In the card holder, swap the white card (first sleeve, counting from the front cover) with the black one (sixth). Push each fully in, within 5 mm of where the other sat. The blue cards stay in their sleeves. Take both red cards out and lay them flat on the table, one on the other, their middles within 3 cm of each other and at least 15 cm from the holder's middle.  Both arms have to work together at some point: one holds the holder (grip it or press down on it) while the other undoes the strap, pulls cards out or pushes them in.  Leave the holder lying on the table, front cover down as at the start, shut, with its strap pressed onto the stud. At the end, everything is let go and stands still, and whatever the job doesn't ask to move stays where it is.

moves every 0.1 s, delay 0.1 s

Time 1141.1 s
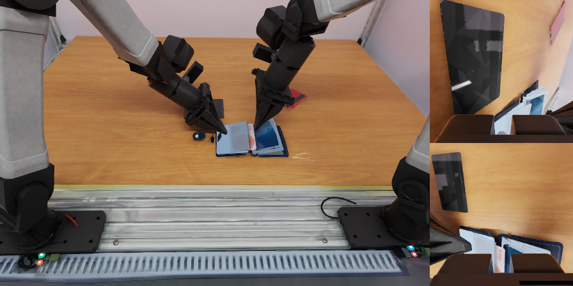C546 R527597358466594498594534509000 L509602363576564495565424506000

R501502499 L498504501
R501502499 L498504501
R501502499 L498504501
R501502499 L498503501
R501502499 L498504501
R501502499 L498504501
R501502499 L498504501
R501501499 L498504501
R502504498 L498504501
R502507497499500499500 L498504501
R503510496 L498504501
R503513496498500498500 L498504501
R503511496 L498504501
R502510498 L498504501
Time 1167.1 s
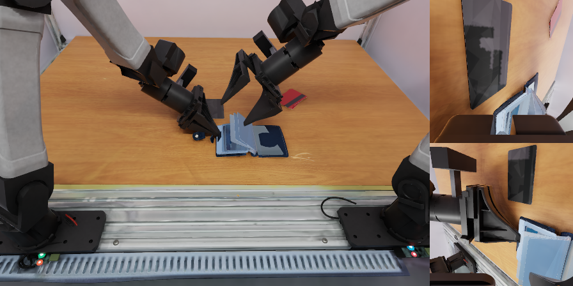C546 R513586356428569495569572508074 L506602360579560492561421505000

R501506502 L496507507501497504500
R500502502 L496507507501497504500
L496507507502497504500
L496507507501497504500
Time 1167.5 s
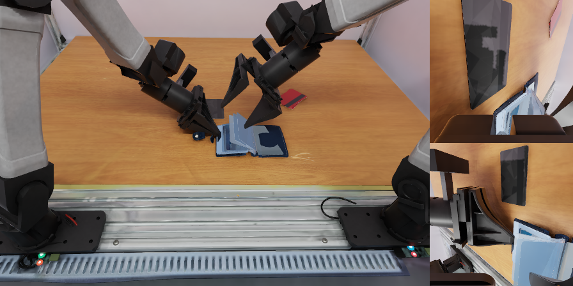C546 R513588356430571495571570507074 L506602360579560492561421505000

L496507507501497504500
L496507507501497504500
L496507507501497504500
R503498499 L495507507501497504500
R506496500 L496507507501497504500
R509493500 L496507507501497504500
R511491499 L496507507501497504500
R514489500 L496507507501497504500
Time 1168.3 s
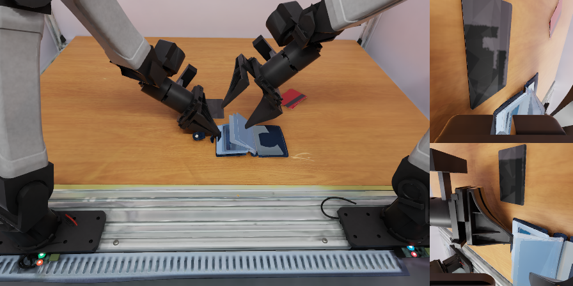C546 R514588356431572495572570506074 L506602360579560492561421505000

R515487501503499502500 L496507507502497504500
R516484500503499503500 L496507507502497504500
R516482499504498503500 L496507507501497504500
R518477499504498505500 L498503503500499502500
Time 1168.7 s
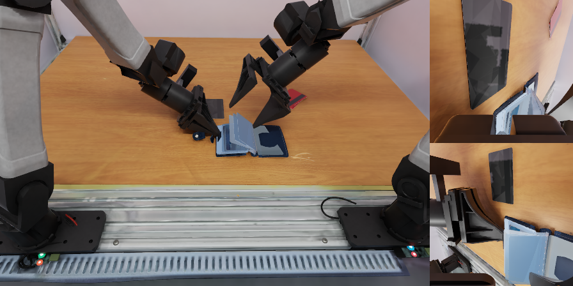C546 R518588356432573494573568504074 L506602360579560492561421505000

R519474499504498508500 L501498499499500500500
R519471500504498509500 L498493501
R519469498504497510500 L495489503
R514475512505497514479 L494484504
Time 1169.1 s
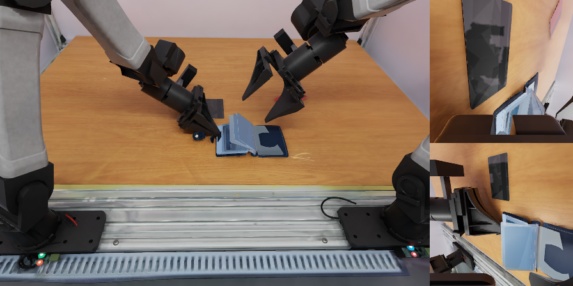C546 R525583357429570495571571502074 L506602360579561492561421506000

R510481528506498517479 L493481506
R506487531504498517492 L495479509504500498500
R505494532502498517486 L495475516507500502508
R505495532501498518477 L495471522509500506508
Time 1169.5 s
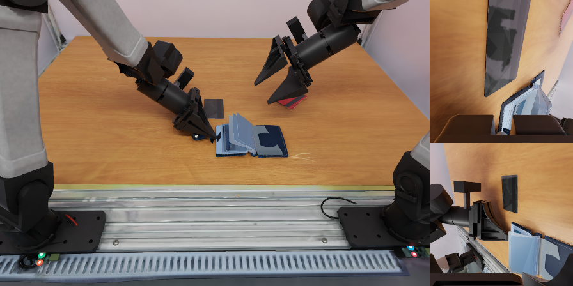C546 R528579366421561498561580504048 L503602358576563488565424511001

R505493531502498517490 L496469526512500506506
R506491533502499518488 L497467532514500507507
R506491535503499519478 L497464535515499508507
R506492532502499518490 L498464536516499507505
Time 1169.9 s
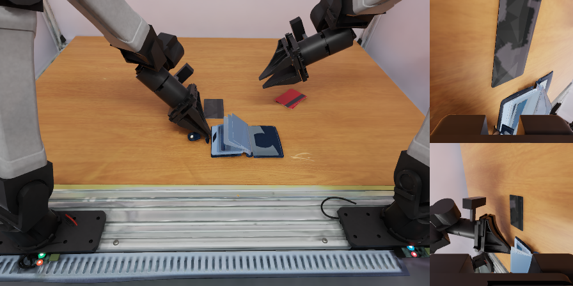C546 R530580378412548499548588503011 L499601359566573484575435512010

R504493517501499513508 L497461537517499508507
R502493504501498508500 L497457538516500510507
R501492499501498505500 L504461538516501512515
R501494499501499504500 L511468537515502512510
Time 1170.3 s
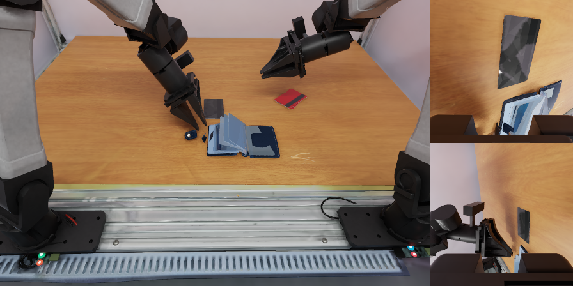C546 R530579385408539499539592504009 L495597364550585487586450509022

R502497498500499503500 L515478532512502514515
R502498497 L517488525508502515508
R502499498 L516491524507501516516
R502500499 L517489525508500515509
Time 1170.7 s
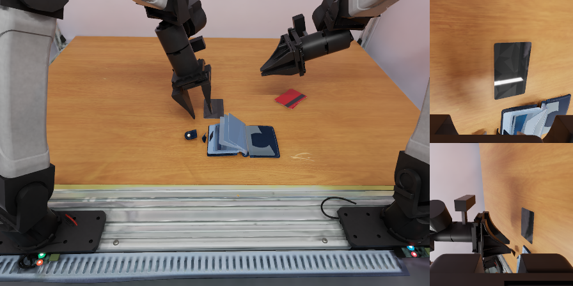C546 R530578385407536498536593505009 L496596370529595490596471502043

R502501499 L516484523508499508505
L517484522508498506509
L516483521506497506510
L518485519506497506505
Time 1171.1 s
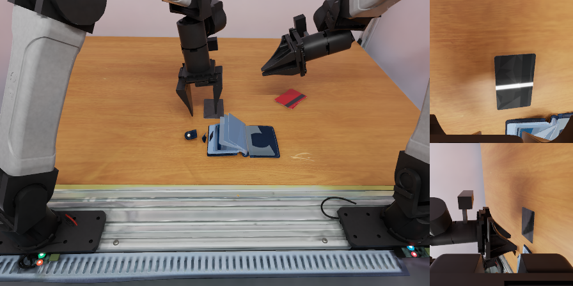C546 R530578385407536498535593505009 L496598373509599491600490498059

L520486519506498505508
L519486517506498505509
L520486518506497505505
L519486516506497502500
